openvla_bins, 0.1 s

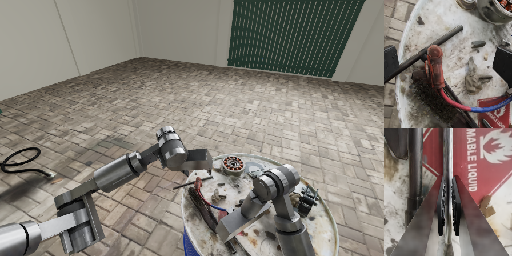R 145 374 654, -9 73 68, 86 -28 42, 5. L 27 189 771, 32 53 78, 94 -11 -31, 94. Base. Camera 688, 0 -83 -55

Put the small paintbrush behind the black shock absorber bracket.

128 124 126 128 128 128 0 128 128 128 128 128 128 255 128 128 128
